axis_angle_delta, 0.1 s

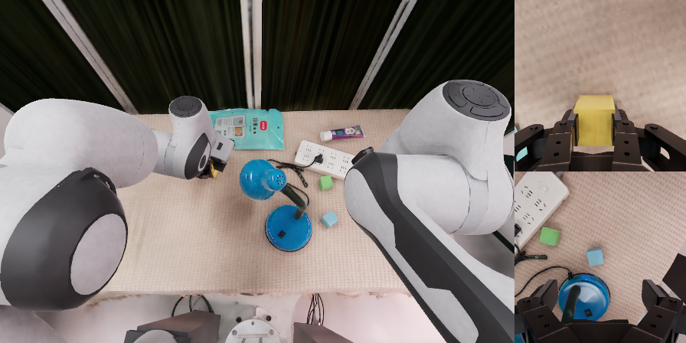R 410 -217 262, 1 1 -100, -86 -51 -1, 79. L 534 194 29, -1 0 -100, -97 25 1, 25. Camera 187 -4 840, 40 6 -92, 10 -99 -2

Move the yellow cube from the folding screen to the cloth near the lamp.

right position: 1.3 0.5 -1.0; rotation: -0.01 0.01 1.00 3.9
left position: -0.5 -0.1 2.0; rotation: -0.07 0.13 -0.99 0.2; gripper: 0.0
